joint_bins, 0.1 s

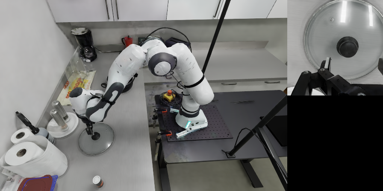R joints 6 34 -1 -105 0 139 3, 643 63 132, -2 -1 -100, -8 100 0, 80. Camera 347 608 983, -5 -70 -72, -100 7 0

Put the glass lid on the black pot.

128 128 128 128 128 128 128 244
